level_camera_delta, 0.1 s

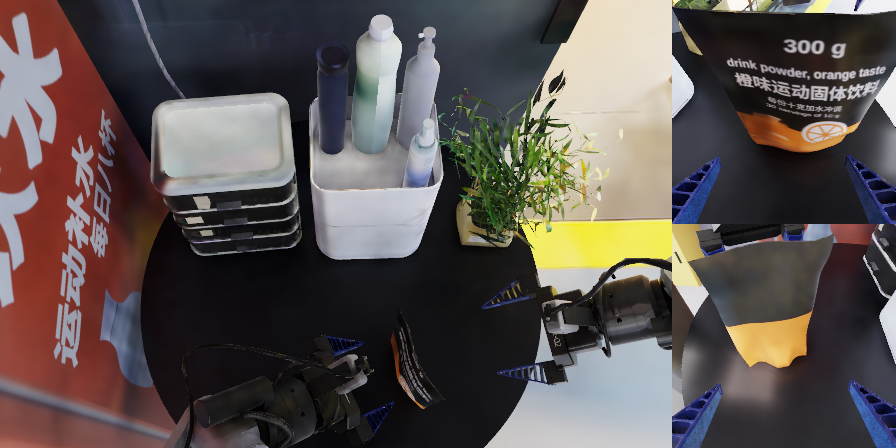R 249 890 180, -86 49 -11, -13 0 99, 103. L 57 924 129, 76 53 38, 44 1 -90, 103. Camera 1059, 0 92 39, 100 0 0

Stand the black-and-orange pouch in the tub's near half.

R500500500 L505497487501505495501
